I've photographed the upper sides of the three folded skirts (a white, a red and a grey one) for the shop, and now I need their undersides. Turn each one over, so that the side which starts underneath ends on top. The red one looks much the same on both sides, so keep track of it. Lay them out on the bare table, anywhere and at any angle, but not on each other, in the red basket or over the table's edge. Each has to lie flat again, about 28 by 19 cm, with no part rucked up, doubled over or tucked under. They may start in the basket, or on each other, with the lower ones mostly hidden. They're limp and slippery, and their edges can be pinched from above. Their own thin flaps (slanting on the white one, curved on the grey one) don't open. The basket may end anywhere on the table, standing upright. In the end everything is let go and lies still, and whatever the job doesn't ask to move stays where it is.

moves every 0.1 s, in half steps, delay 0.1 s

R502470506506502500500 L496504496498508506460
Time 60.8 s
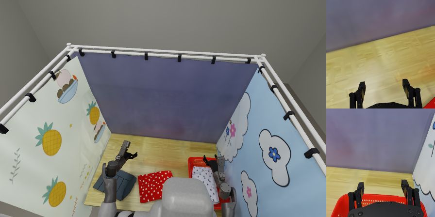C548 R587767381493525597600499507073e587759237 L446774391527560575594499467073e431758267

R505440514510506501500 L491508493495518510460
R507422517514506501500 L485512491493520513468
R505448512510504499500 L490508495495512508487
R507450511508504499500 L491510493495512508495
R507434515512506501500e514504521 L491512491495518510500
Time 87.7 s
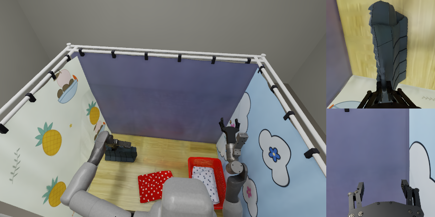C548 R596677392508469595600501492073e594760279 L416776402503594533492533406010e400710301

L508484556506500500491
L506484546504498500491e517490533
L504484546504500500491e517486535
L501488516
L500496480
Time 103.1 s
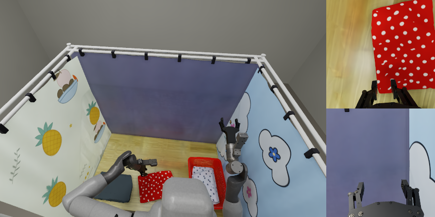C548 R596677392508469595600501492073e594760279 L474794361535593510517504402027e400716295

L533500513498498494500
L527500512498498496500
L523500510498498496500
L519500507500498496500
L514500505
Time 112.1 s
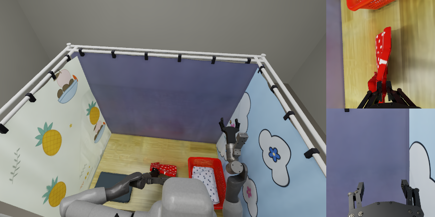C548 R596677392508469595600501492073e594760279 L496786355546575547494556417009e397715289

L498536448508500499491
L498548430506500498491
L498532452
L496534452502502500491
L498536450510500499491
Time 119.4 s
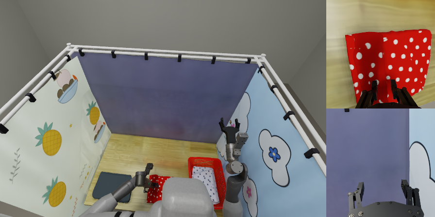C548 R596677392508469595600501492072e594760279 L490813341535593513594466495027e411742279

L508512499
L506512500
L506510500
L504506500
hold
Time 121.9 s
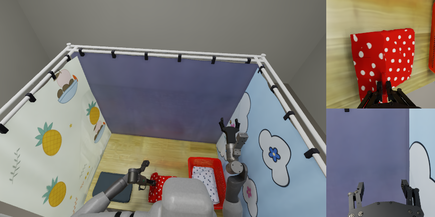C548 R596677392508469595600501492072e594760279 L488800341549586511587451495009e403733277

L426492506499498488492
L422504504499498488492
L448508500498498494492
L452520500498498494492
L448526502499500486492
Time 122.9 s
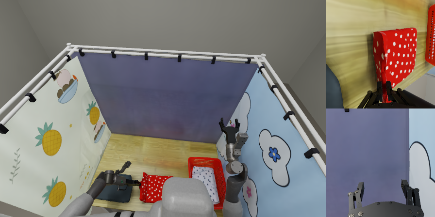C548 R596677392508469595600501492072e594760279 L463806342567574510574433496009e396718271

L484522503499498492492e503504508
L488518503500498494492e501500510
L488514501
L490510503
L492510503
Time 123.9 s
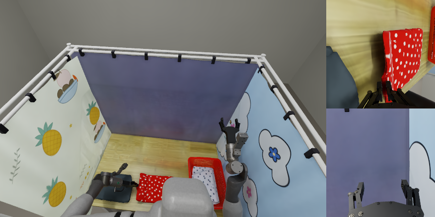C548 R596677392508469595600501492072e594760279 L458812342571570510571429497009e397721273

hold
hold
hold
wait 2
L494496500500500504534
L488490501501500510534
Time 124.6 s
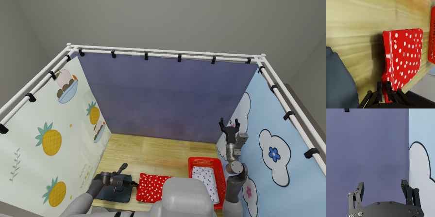C548 R596677392508469595600501492072e594760279 L458812343570571510571430497012e396719274

L494468498502502522526
L504448498503502532508
L534436495503504532500
L557434489502504528500
L570444494504504520500
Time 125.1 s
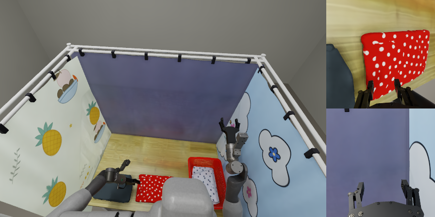C548 R596677392508469595600501492072e594760279 L460802343552585511585448497041e393708275

L568458503505502514500
L571466504505502508500
L571474510506500506500
L576480516508500503500
L579482514508500503500
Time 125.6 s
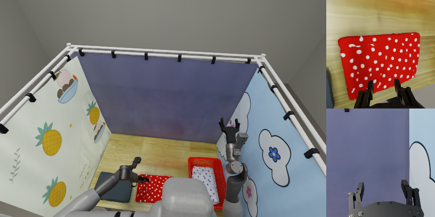C548 R596677392508469595600501492072e594760279 L475794344541590515591460496041e397719278

L579484514508500501500
L579488514508500501500
L576490516508498501500
L579490516508498501500
L577490516508498503500
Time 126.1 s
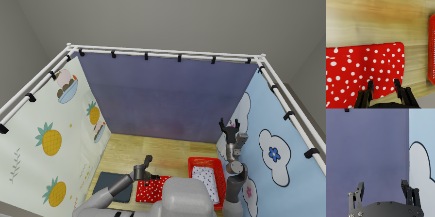C548 R596677392508469595600501492072e594760279 L493792348537590522593463496041e408736286

L577490514508500501500e546530555
L576492516508500501500e543518559
L572494518508500505500
L575492514508498503500
L575492514508498503500e557512556
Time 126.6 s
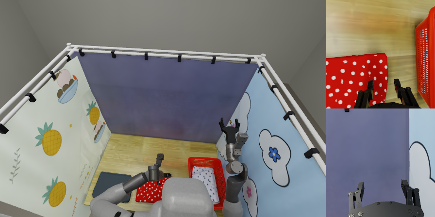C548 R596677392508469595600501492072e594760279 L512790353533590529594467495041e421745299

L573494514506500504500e544484575
L570492519508500505500
L570492519510498505500
L572492516510498505500
L564494517508500505500e554458572
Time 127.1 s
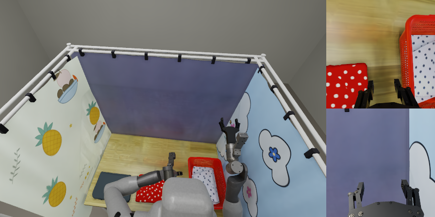C548 R596677392508469595600501492072e594760279 L531788356530588536595469496041e435743315

L541494513506502504500
L533496511504500504500
L533498507504498504500e535476533
L533496507e531470534
L525496508
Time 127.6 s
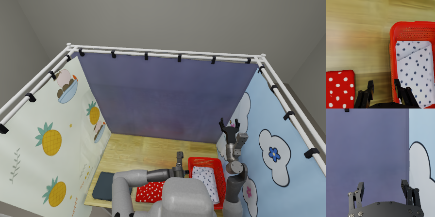C548 R596677392508469595600501492072e594760279 L541788359527588540596472496041e445736326

L521496506504500502500
L518498503
L514500501e514462527
L512498503e513452533
L509494511504500504500
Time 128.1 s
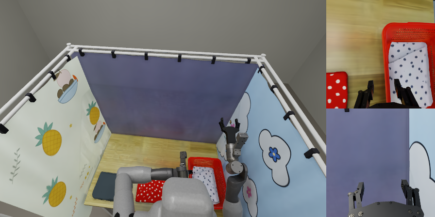C548 R596677392508469595600501492072e594760279 L546787360527587541596472496041e449732331

L512498505
L510500501
L504500502e507474513
Le503474514
L498498504
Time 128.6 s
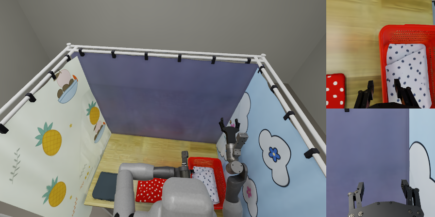C548 R596677392508469595600501492072e594760279 L548787361526587542596473496041e452727334

hold
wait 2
L507520511502500500500
L514538521
L513542517
L509528511e517492507
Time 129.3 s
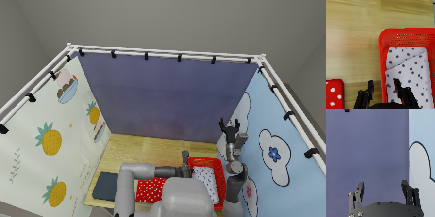C548 R596677392508469595600501492072e594760279 L550791364526587543596473496041e454727334

L507524509e515488509
L505520514
L505518510
L504516506
L504512502
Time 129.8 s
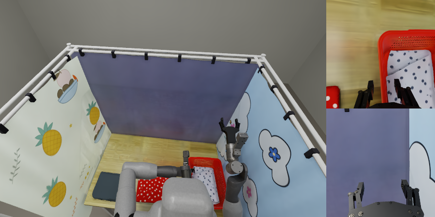C548 R596677392508469595600501492072e594760279 L552797367526587543596473496041e456726335

L502510504
L504510504
L502512504
L504514504
L502510504e508494503
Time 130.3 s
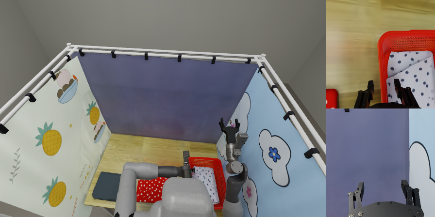C548 R596677392508469595600501492072e594760279 L553799368526587543596473496041e458727335

L502504500e506492504
hold
hold
hold
hold
L500500500502500500460
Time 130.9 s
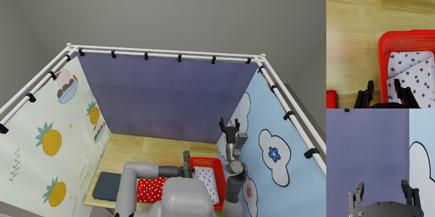C548 R596677392508469595600501492072e594760279 L553800368526587543596474496041e458726335

L500500500502500500460
L500500500500500500472
L502500500500500500491
L502500500500500500491
L500500500500500500491
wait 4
L494498523
L488498545
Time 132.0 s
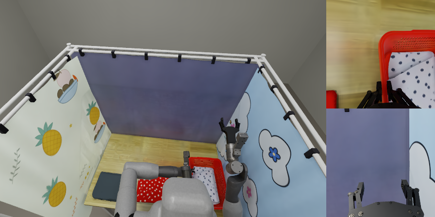C548 R596677392508469595600501492072e594760279 L553800368526587543596474495010e458726335

L479496568
L474496574502500500491
L478496558
L478496558e494510494
L481498564e498512494
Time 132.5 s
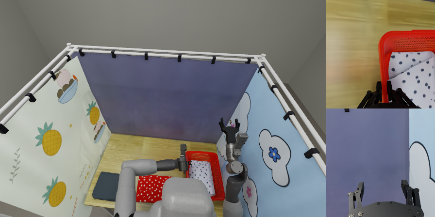C548 R596677392508469595600501492072e594760279 L548800382526587543596474494010e456723336

L480500558
L480498558500500500491
L477496566
L479496560e506504500
L480496558e510506497
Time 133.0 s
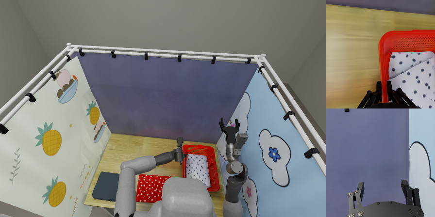C548 R596677392508469595600501492072e594760279 L543800397526587543596474493010e456723336

L481500562
L480498556
L468494555502500500491
L462496555
L460496549
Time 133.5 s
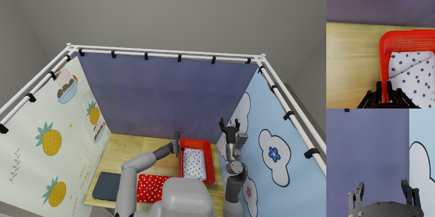C548 R596677392508469595600501492072e594760279 L538800410527587542596473492010e458723337

L449498538
L438498531
L442498527
L441498519e467506493
L442498509500502500491e461510489
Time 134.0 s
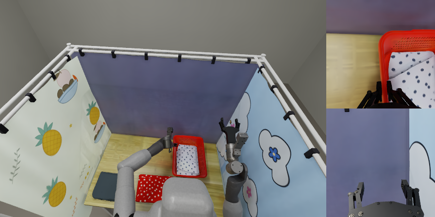C548 R596677392508469595600501492072e594760279 L525800419527586543596474493010e453721337

L442502505
L470500502
L478498502
L478498502
L472500504
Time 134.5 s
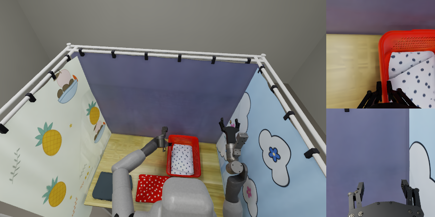C548 R596677392508469595600501492072e594760279 L514800419527587542596474492010e446722335

L478500504
L482500501
L484500501
L486500501
L488500501
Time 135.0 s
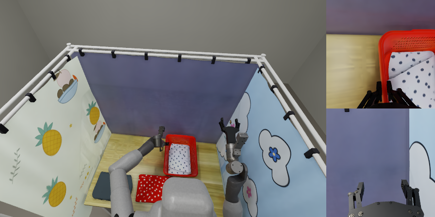C548 R596677392508469595600501492072e594760279 L509800420527587542596474492010e443721334

L488500501
L490500501
L494500500
hold
hold
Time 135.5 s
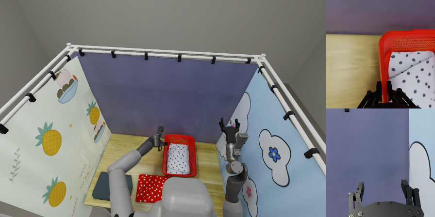C548 R596677392508469595600501492072e594760279 L507800420527587542596474492010e441721333

hold
L496488494500502502516
L491476489500500500516
L500452474500500500512
L507438457
L537458459502500498500
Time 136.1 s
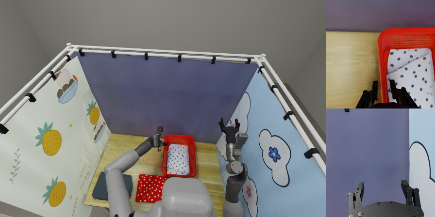C548 R596677392508469595600501492072e594760279 L506794416526587542596475492024e437720332

L557486465
L569502462498500496500
L544502476e520522498
L540504479e522526498
L554506472
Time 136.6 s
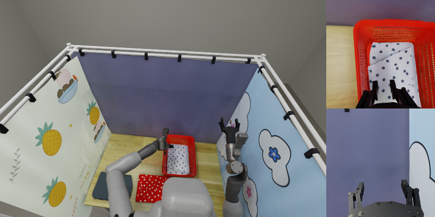C548 R596677392508469595600501492072e594760279 L518790409527586543596473493024e438721332

L573506462498500498500
L544504476
L542504475
L552506472
L567506465498500498500
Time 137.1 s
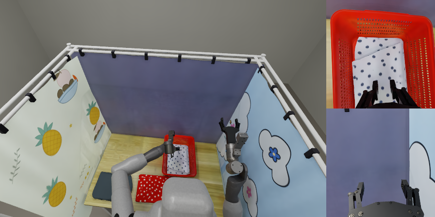C548 R596677392508469595600501492072e594760279 L530790403527586543596472494024e445725333

L542506475e528518498
L531506482e522516496
L531506484
L533504483
L523504486498500498500
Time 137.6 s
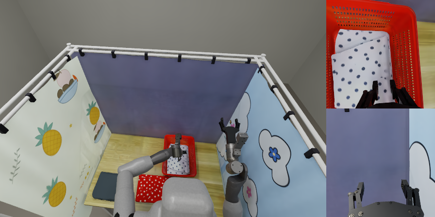C548 R596677392508469595600501492072e594760279 L542791397528586542596471494024e452728333

L517504489
L515506491
L513504491
L511504493
L509504493
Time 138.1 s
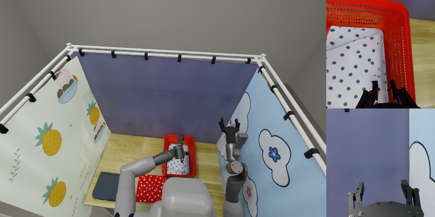C548 R596677392508469595600501492072e594760279 L546791395529586541595470494024e455728333

L511506493
L508506493
L504504496
L498504498
hold
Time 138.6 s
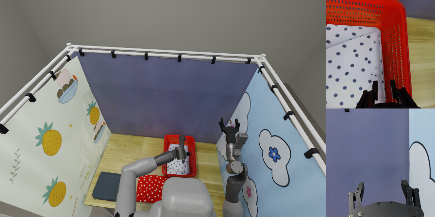C548 R596677392508469595600501492072e594760279 L548791394529586541595470494024e457729333

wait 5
L508530503500498500500
L515558507500498498500
L516560503
L512560505498498498500
L517558507
L512556503498500498500
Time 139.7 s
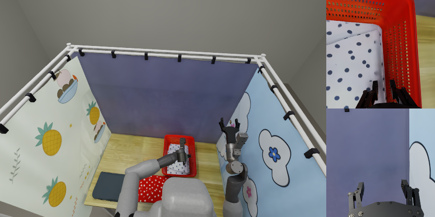C548 R596677392508469595600501492072e594760279 L551804396530586542595469496024e462732332

L508534501
L506528504
L510526505
L508524503
L506520504
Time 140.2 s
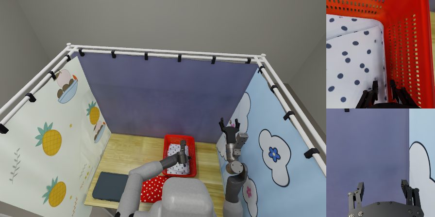C548 R596677392508469595600501492072e594760279 L553813397531586541595468496024e468734330

L506514504
L506512502
L506512504
L506514504
L504514502
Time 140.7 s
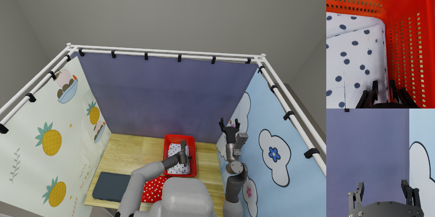C548 R596677392508469595600501492072e594760279 L555816399531586541595468496024e471735330

L502514500
L500510498
L498510496
L498510494
L496510494
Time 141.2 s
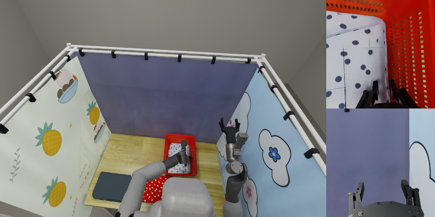C548 R596677392508469595600501492072e594760279 L556817400531585542595468496023e473735330

L496508494
L498508494
L498510494
L498510494
L496508494
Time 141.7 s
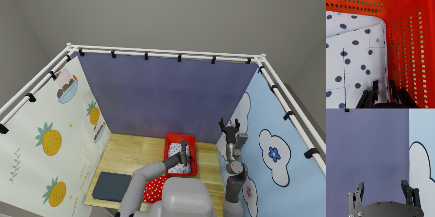C548 R596677392508469595600501492072e594760279 L556817400531585542595468496023e473735330

L496510494
L496510494
L496508494
L496508494
L496510494
